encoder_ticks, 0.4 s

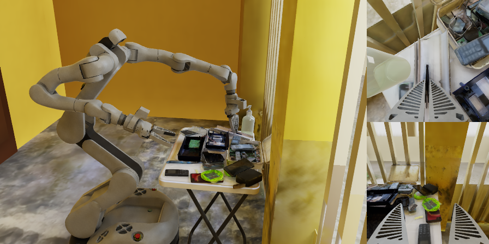R joints -127 2 9 -163 6 -18 6, 338 -256 196, 93 1 -38, 1 -100 -1, 119. L joints -32 16 110 -21 -55 50 -52, 669 271 47, 15 -10 -98, -59 -81 0, 6. Camera 544 -1769 843, -9 93 -34, 100 10 0
600,2075,2145,196,2117,1849,2118,119,1684,2232,3295,1809,1425,2615,1460,6

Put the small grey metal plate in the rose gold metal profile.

600,2075,2145,196,2117,1849,2118,119,1695,2227,3264,1817,1455,2617,1463,21
